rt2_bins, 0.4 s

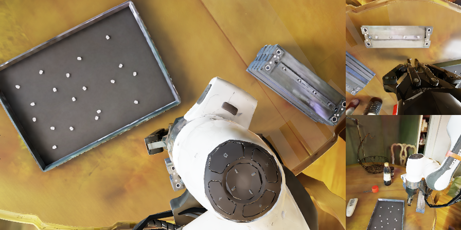R 500 111 25, 0 -1 -100, -28 96 -1, 22. Camera 583 223 681, -9 -15 -98, 2 -99 15

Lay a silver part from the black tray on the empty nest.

0 131 129 123 128 128 128 191
